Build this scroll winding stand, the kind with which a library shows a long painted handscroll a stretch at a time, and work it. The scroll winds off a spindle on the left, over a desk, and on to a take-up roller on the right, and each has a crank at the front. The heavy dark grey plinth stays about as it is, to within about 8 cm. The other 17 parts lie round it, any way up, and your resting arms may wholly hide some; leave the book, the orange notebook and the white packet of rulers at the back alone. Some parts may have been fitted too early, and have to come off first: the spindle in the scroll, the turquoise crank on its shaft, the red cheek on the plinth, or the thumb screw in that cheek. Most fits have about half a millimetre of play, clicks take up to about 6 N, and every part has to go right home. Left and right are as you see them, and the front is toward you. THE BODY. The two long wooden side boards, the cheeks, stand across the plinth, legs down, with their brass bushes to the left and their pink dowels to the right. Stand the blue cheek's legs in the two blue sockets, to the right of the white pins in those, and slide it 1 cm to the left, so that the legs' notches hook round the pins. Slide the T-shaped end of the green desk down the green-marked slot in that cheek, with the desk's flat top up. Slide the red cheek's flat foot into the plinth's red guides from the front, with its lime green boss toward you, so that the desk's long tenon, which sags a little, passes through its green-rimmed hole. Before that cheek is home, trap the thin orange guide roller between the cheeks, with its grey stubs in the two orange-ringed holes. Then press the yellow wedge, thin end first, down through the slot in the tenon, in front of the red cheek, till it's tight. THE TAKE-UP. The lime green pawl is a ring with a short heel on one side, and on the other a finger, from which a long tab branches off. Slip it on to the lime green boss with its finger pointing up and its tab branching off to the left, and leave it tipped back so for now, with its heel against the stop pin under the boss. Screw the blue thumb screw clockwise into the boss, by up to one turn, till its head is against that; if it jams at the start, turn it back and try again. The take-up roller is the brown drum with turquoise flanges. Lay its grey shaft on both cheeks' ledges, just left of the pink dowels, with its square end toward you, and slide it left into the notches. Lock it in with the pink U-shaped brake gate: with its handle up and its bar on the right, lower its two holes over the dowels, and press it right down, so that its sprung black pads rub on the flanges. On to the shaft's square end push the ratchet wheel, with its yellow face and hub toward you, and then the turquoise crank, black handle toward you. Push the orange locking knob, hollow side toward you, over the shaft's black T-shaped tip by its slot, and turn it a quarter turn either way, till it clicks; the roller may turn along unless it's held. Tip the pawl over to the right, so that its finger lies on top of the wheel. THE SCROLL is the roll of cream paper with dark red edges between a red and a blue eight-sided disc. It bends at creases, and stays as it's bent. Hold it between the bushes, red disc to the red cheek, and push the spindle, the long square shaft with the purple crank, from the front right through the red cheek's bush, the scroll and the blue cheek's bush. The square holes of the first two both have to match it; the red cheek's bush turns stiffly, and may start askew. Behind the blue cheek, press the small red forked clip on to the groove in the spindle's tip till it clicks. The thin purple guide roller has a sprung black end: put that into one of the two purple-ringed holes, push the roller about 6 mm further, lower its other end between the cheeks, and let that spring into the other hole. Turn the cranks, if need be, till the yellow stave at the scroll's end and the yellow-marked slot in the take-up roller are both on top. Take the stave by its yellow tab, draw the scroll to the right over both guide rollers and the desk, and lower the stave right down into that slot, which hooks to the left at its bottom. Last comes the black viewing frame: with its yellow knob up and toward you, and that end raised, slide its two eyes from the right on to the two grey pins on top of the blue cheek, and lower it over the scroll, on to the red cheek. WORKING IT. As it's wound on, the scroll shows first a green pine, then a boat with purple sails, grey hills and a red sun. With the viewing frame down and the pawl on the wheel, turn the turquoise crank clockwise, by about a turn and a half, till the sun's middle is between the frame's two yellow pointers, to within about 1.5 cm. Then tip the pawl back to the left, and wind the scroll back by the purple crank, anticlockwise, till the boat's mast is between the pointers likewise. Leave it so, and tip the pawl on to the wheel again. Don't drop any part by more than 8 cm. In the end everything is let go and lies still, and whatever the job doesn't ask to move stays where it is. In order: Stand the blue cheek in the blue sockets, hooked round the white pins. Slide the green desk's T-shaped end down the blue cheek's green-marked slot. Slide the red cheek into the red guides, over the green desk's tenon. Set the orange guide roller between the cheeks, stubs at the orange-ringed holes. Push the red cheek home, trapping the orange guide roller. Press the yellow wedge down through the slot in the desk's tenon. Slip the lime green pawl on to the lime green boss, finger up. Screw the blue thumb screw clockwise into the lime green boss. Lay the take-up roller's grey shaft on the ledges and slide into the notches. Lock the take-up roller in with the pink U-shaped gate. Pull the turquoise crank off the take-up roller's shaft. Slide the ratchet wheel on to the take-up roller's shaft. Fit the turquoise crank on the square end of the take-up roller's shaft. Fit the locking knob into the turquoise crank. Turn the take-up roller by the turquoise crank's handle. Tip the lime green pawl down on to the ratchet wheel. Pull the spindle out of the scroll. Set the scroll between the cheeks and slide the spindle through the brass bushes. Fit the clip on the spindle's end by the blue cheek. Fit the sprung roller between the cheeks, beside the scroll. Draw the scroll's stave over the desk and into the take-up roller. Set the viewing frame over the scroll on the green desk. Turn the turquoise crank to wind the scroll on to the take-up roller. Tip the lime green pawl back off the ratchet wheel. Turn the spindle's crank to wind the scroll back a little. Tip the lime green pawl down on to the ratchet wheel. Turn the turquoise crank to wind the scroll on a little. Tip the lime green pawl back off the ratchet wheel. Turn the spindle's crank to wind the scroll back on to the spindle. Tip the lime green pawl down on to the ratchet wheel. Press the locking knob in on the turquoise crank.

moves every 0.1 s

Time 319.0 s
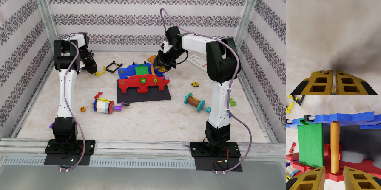C544 R514671478448581527585552509021 L427703510523597511457500590000

L495472498
L497476496502500500540
L498484493501500500540
L498492490500500500538
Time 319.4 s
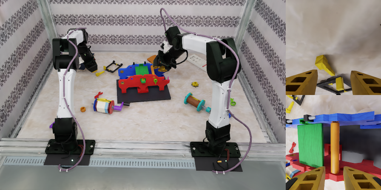C544 R514671478448581527585552509021 L427696509523596513457498590041

L499500489499500500513
L500504490498500500507
L501503493
hold
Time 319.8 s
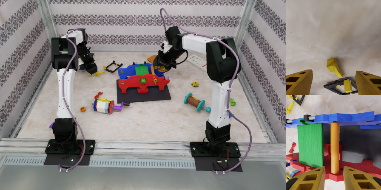C544 R514671478448581527585552509021 L427696505523597510457501590051

hold
L500499505503500500500
L500501505
L500501503
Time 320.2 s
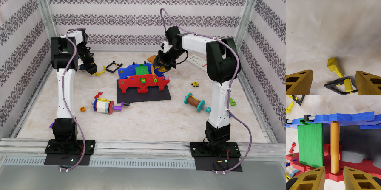C544 R514671478448581527585552509021 L427696505523597511457500590051

L500500502
hold
hold
hold
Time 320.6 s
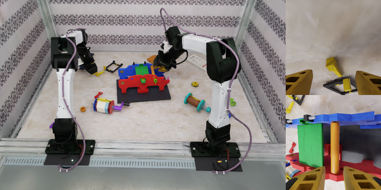C544 R514671478448581527585552509021 L427696505523597512457499590051

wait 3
L502505500
L505510499
L506513500500499500500
L506513500
